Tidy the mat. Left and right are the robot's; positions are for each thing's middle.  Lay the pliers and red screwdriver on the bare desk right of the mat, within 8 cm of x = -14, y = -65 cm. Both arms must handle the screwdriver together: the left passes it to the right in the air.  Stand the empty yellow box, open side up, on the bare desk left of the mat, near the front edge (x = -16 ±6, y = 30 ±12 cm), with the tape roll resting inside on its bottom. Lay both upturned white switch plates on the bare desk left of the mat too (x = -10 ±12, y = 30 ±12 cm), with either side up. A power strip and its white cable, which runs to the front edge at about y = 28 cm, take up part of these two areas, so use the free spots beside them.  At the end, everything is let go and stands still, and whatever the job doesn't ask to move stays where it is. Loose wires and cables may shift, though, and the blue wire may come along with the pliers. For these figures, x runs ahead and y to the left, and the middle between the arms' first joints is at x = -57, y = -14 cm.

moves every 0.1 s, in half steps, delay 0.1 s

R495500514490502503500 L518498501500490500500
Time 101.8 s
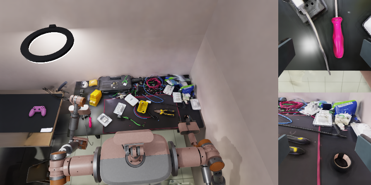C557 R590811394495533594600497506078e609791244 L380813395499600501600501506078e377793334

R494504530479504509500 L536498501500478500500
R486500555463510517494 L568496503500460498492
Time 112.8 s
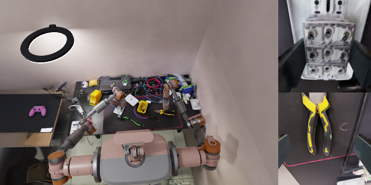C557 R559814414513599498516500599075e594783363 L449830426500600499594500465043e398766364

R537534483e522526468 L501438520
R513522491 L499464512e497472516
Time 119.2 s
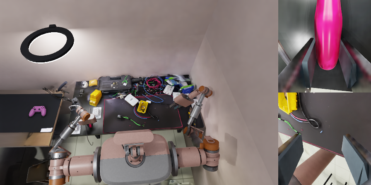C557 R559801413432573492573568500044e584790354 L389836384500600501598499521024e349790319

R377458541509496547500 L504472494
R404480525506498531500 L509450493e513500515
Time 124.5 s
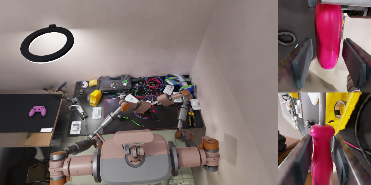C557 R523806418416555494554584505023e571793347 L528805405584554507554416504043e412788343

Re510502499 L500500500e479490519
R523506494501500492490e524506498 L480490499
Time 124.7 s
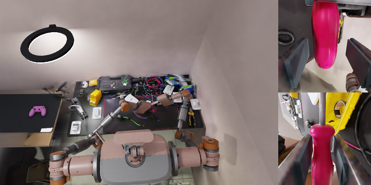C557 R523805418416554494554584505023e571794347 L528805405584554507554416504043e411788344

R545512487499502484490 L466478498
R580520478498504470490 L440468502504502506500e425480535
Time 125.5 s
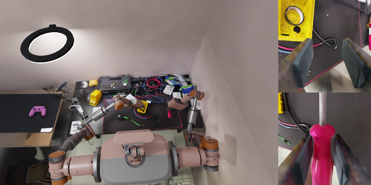C557 R568816406462592498592538497023e596798343 L497805413548585520587456479031e395771360

R633530464502508450490 L439548540526512560495e543472519
R625534465501508454490 L464548531517508539500e548504495
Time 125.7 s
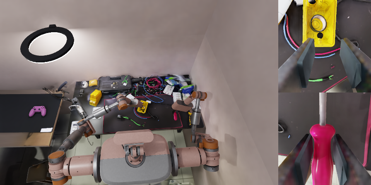C557 R578819403475597499597525495023e602798341 L492809417534591526593473473028e399770361

R617538466501506456490 L491546519507502519500
R580556476500504468490 L497528510501500508500
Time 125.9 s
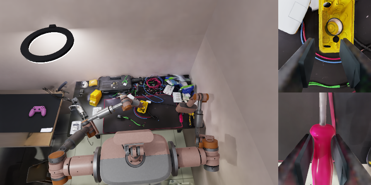C557 R590823400491600499599509492023e609799337 L491813419527592528594481472028e403770361

R547572483501502482490 L498510504e513512489
R523562490501502492490 Le511518487
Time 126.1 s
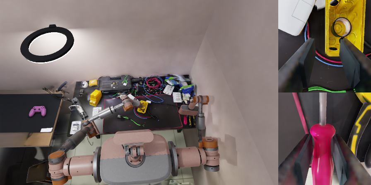C557 R596829399498600501600502490023e612800332 L490815420525593528594483471028e404771360

R506546494
R500524498500500500514
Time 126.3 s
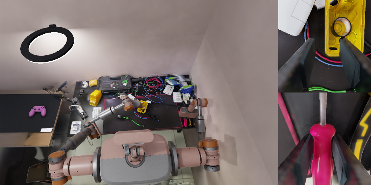C557 R597835397499600500599501490023e612802329 L491815419526593527594482471028e405772359

R500508498500498500513
Le505508492
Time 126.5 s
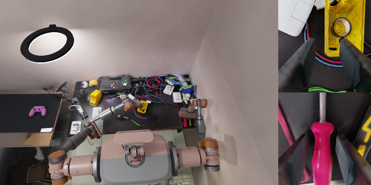C557 R597835398499600501600501490036e612802328 L490815420526593528594483471028e405773359

Le507510492
hold
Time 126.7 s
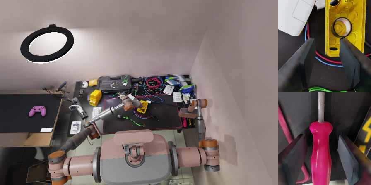C557 R597835398499600501600501490036e612802328 L490815420526593527594482471028e406773359

hold
hold
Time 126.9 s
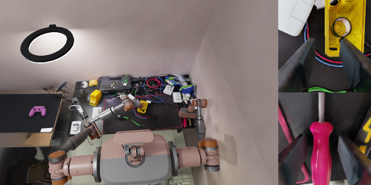C557 R597835398499600501600501491036e612802328 L490815420526593527594482471028e406773358

R500486500 L506516502
R500470500 L512532507
R494442500 L515550511500498500500
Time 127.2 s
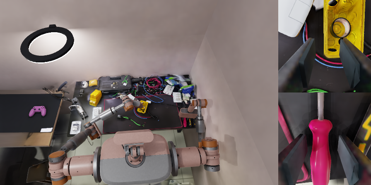C557 R597834397500600500600500491036e613801329 L492818420526592528594482471028e407774358

R490420501 L519564515
R470420502 L513554511e528518480
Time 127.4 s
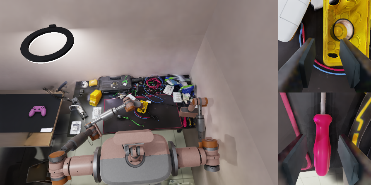C557 R596826396500600499600500491036e612800333 L494824422526592528594482472028e409775356

R452430501 L509536509e523516482
R456450499 L506518504500498500486
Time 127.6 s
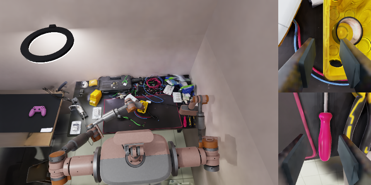C557 R592818396500600500600500490036e610798338 L495828423526592528594482472028e411776355

R466466500 L502506500500498500486
R482484501 L500504500500500500481
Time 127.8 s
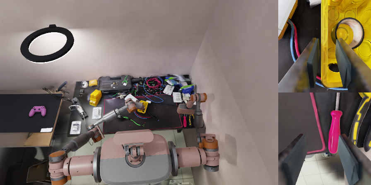C557 R588814396500600500600500491036e608797341 L495829423526592528594482472015e411777355

R494496502 L500504500500500500484
L502502500500500500494
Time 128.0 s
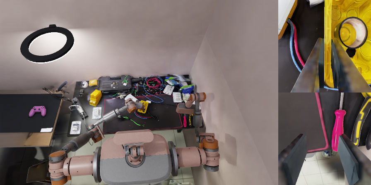C557 R588814396500600500600500491036e607797342 L495829423526592528594482472006e411777354

L500500500500500500494
L500484500500500500494
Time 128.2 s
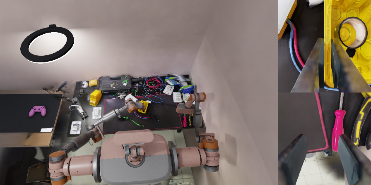C557 R588814396500600500600500491036e607797342 L495829423526592528594482472006e412777355

L500470500
L500446500
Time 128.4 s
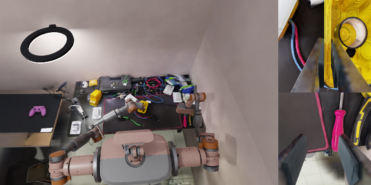C557 R588814396500600500600500491036e607797342 L495827423525593528595483472006e412776355

L502426500
L502436500
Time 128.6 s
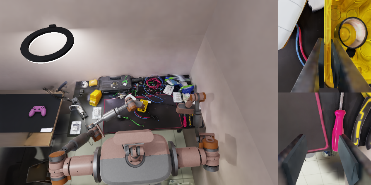C557 R588814396500600500600500491036e607797342 L495818423525593528595483472006e412774357

L502454500
L502476500
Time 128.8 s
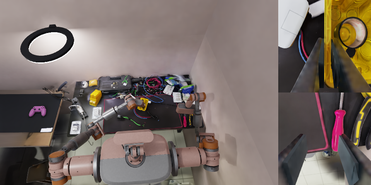C557 R588814396500600500600500491036e607797342 L495815423525593528595483472006e412772358

L502492502
hold
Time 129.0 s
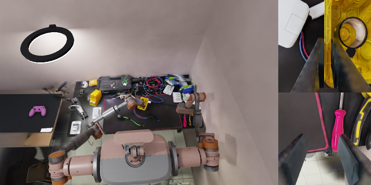C557 R588814396500600500600500491036e607797342 L495814423525592529594483472006e412772358

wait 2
L482486493500506500494
L465474487500512500494
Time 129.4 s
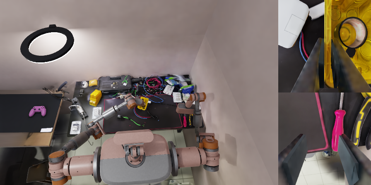C557 R588814396500600500600500491036e607797342 L493812422526593527594483469006e410772359

L424482476500526500494
L390492466500536500494
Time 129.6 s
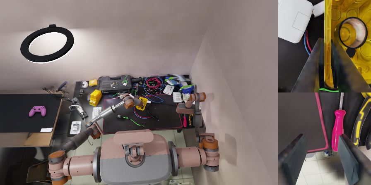C557 R588814396500600500600500491036e607797342 L488809420529592526590483461006e403773359

L370502463500538500494
L366510462500540500494
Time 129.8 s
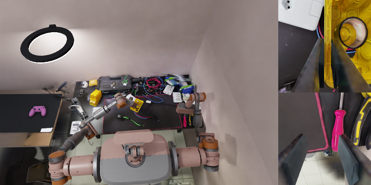C557 R588814396500600500600500491036e607797342 L475810416532592521584483448006e391775357

L367512460498540500494
L365512460498540500494
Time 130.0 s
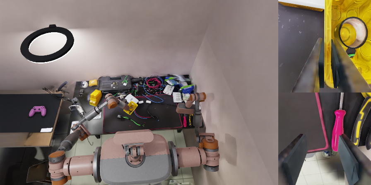C557 R588814396500600500600500491036e607797342 L458811411536592514571483432006e374776353

L365512460500540500494e391506452
L365512460500538500494e399502449
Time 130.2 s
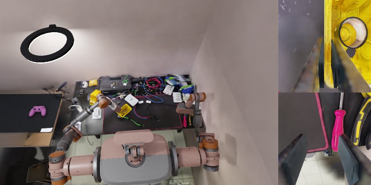C557 R588814396500600500600500491036e607797342 L447812408537593510562483423006e365776350

L365514460498538500494
L365512460498538502494
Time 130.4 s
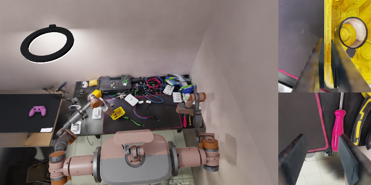C557 R588814396500600500600500491036e607797342 L434813403538592503549483414006e355775345

L365512460498538502494
L365512460498540502494
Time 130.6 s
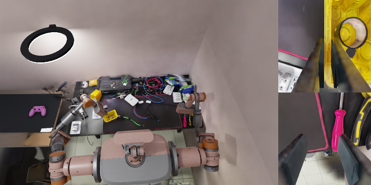C557 R588814396500600500600500491036e607797342 L417814398538593496530483406006e343771339

L370516463500536502494
L378520463498534500494e443484450
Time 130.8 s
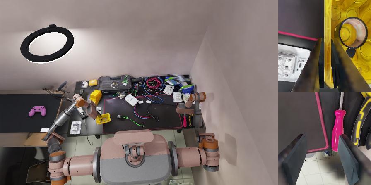C557 R588814396500600500600500491036e607797342 L407815395537593492520484403006e337769335

L414544472498524500494e471504460
L447566484498512500494
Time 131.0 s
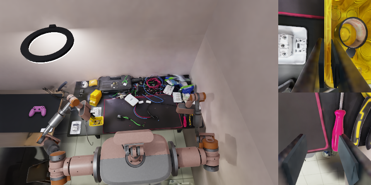C557 R588814396500600500600500491036e607797342 L396819392536593488510483402006e333769331

L475562490
L490546495
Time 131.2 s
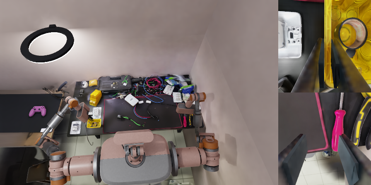C557 R588814396500600500600500491036e607797342 L394826391536592486507482402006e333770328

L498526500500500502518
L500510500500500502518
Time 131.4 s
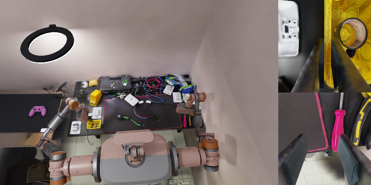C557 R588814396500600500600500491036e607797342 L393828391535593486507483402016e333771328

L500502500500500500507
hold
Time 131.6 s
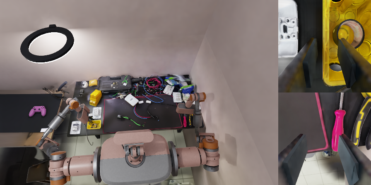C557 R588814396500600500600500491036e607797342 L394829391535593486507483402024e333771328

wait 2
L492482503
L484460505
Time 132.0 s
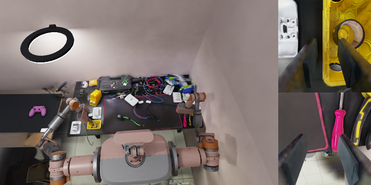C557 R588814396500600500600500491036e607797342 L393828391535593486507482402024e333770328

L477428510
L471404512
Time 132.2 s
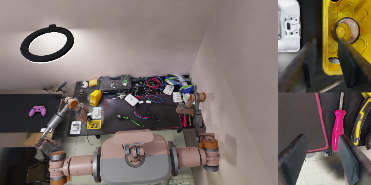C557 R588814396500600500600500491036e607797342 L391822391535592485507482402024e331767329

L479416511
L489438507
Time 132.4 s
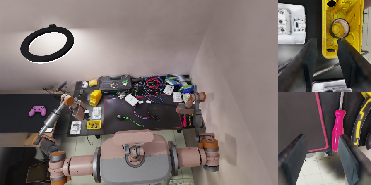C557 R588814396500600500600500491036e607797342 L388811393535593486507482402024e329763331

L496468504
L500490502
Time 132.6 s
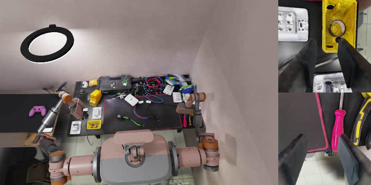C557 R588814396500600500600500491036e607797342 L388808393535593486507483402024e329762332

hold
hold
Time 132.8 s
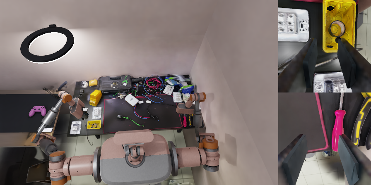C557 R588814396500600500600500491036e607797342 L388808393535593486507483402024e329762332

hold
hold
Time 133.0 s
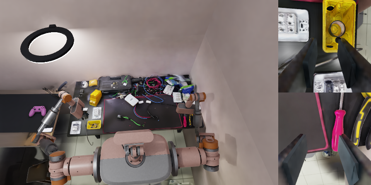C557 R588814396500600500600500491036e607797342 L388808393535593486507483402024e329762332

hold
hold
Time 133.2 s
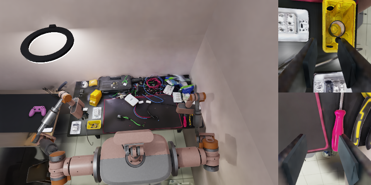C557 R588814396500600500600500491036e607797342 L388808393535593486507482402024e329762332

hold
hold
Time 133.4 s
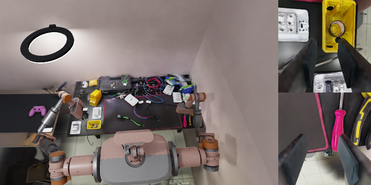C557 R588814396500600500600500491036e607797342 L388808393535593486507482402024e329762332

hold
hold
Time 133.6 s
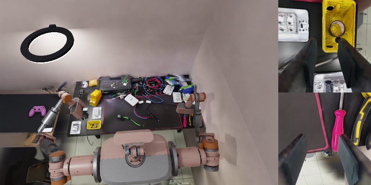C557 R588814396500600500600500491036e607797342 L388808393535593486507482402024e329762332

hold
hold
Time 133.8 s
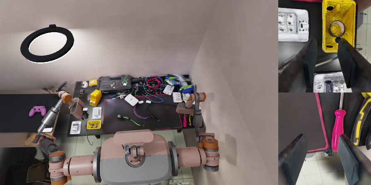C557 R588814396500600500600500491036e607797342 L388808393535593486507482402024e329762332

done
